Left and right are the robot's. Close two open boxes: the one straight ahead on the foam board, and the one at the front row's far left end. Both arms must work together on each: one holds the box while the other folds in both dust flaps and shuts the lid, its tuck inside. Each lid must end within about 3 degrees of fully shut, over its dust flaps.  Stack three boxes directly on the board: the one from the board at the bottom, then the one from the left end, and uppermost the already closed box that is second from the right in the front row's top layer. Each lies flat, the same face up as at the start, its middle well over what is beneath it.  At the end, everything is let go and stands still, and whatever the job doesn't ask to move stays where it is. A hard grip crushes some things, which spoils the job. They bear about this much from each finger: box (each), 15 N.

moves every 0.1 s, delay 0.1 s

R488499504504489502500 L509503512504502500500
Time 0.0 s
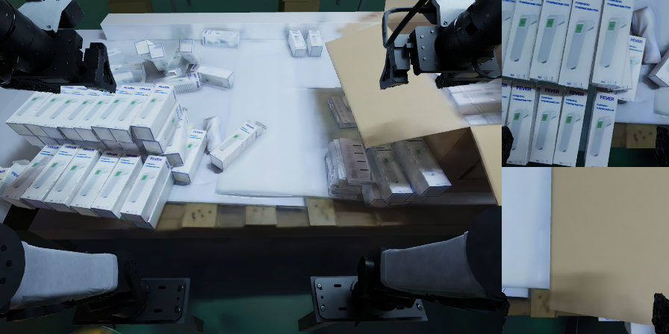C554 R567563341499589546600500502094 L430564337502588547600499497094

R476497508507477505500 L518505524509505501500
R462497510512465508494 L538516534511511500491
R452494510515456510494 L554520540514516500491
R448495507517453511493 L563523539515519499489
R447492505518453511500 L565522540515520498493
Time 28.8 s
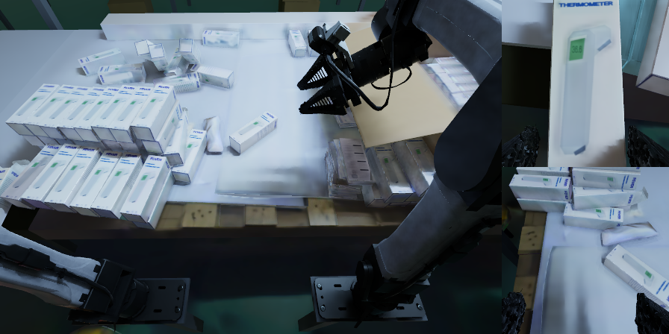C554 R523575346419558504506501600073 L357617302492582557600503509059

L503518502499499496495
L503518502499499496495
L503518502499500496495
L503515502499500496495
L501509501499500498495
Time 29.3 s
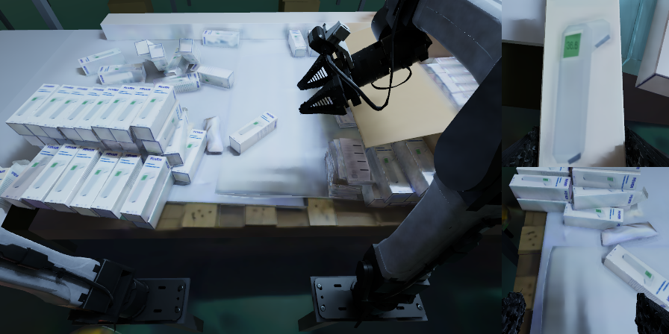C554 R523575346419558504506501600073 L358620303494582557600500509050

L500503500499499499495
L499500499499499500495
L500500499499500500495
L500500499500500500495
L500500500500500500495
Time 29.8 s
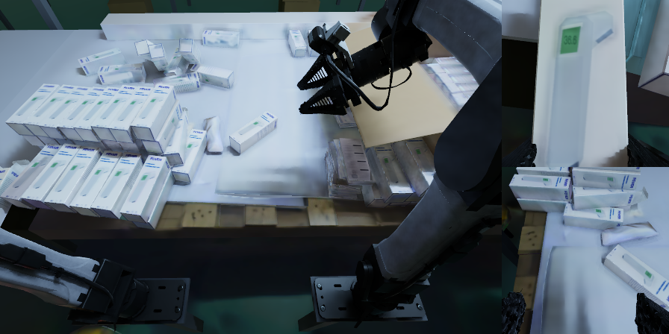C554 R523575346419558504506501600073 L358622303495582556599499510043

L500500500500500500495
L498492497500500503495
L496483495501499506508
L494468492501498511500
L492452489502496516500
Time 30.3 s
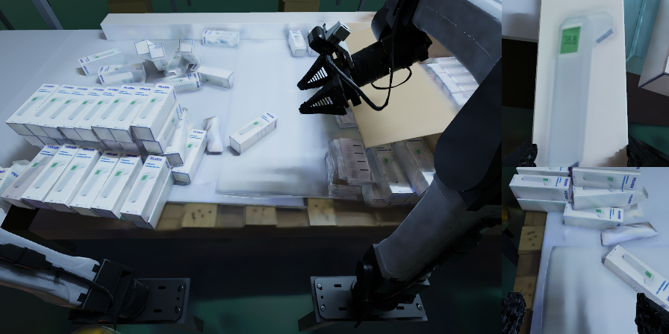C554 R523575346419558504506501600073 L358621303495583556599499510043

L502434489505498519500
L514426490508500519500
L528432493519506502500
L540442497529513486500
L547456501528518480500
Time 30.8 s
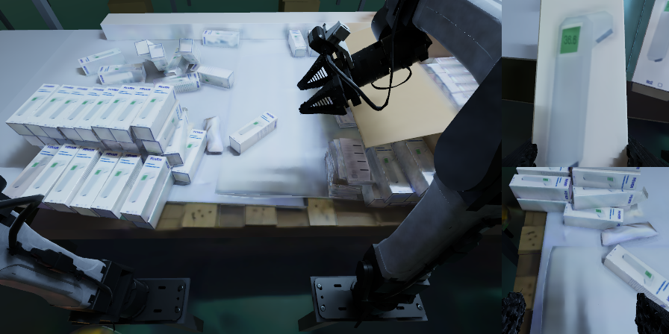C554 R523575346419558504506501600073 L359600299481576562598516512043

L555463508525520482500
L570473519517521489500
L576477525512521495500
L583479530509520498500
L589477533508521499500
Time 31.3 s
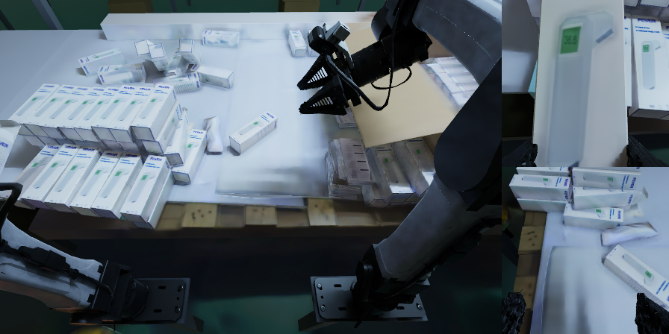C554 R523575346419558504506501600073 L378595302509565576600497491043

L589476532507522499500
L588480530506523498500
L588483528505527498500
L587484526503531498500
L582484523502534498500
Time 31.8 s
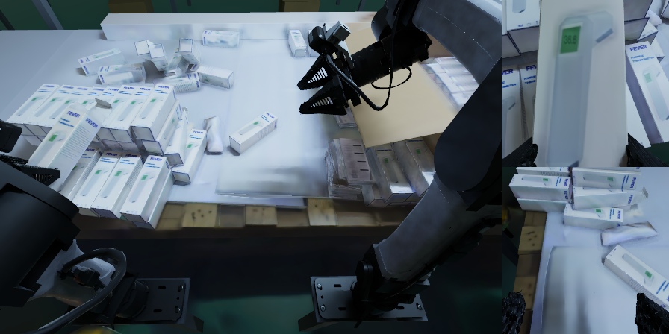C554 R523575346419558504506501600073 L408591314530564571592501460043

L577485519500536498500
L571487515498536498500
L565485513497536500500
L558487518498535502500
L556490522498535504500
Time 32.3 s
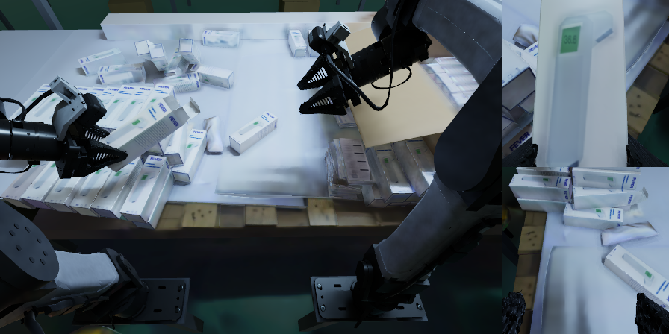C554 R523575346419558504506501600073 L442588326564565541551503414043

R500500502500501500500 L555500533499533505500
R501500504501501500500 L553507545501532506500
R495503510502502500500 L548517555501527505500
R490506515503504500500 L543523559501523504500
R481512518503504500500 L533519549501516503500
